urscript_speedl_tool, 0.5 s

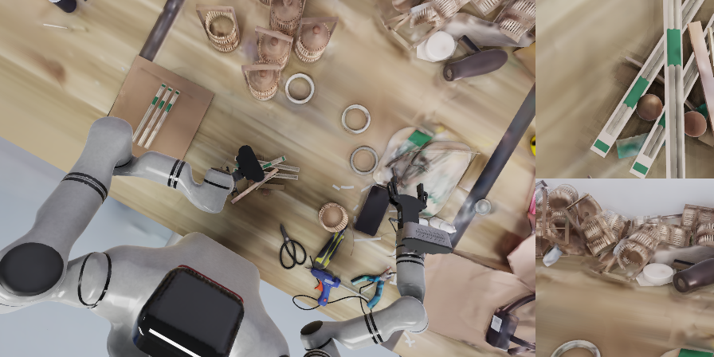R 371 764 -62, 23 58 78, 96 -1 -27, 66. L -117 919 -60, -4 100 -2, 39 -1 -92, 9. Camera 961, 0 100 -6, 100 0 0

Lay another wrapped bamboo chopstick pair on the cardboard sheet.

speedl(in_tool([0.000, 0.000, 0.000, 0.00, 0.00, 0.00]), a=5) # right
rq_move(0) # right
speedl(in_tool([-0.013, -0.012, -0.062, -0.02, 0.00, -0.33]), a=5) # left
rq_move(255) # left
